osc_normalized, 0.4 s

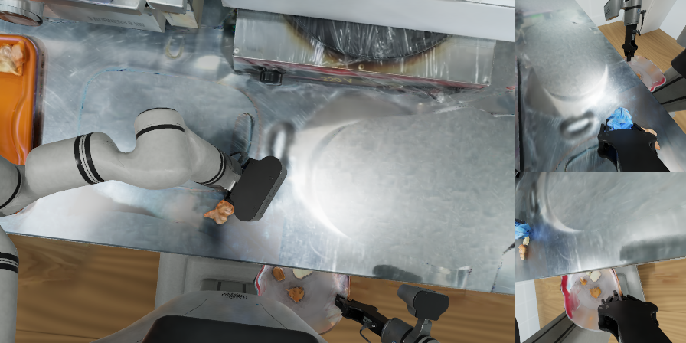R 10 -232 -61, 9 49 -87, -15 -86 -49, 4. L 231 -12 28, -17 -38 -91, -90 43 -1, 37. Camera 278 15 808, -2 -4 -100, 12 -99 4

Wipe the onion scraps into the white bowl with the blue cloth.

[0.000, 0.000, 0.000, 0.000, 0.000, 0.000, 1.00, -0.169, -0.282, 0.002, 0.001, 0.008, -0.437, 1.00]
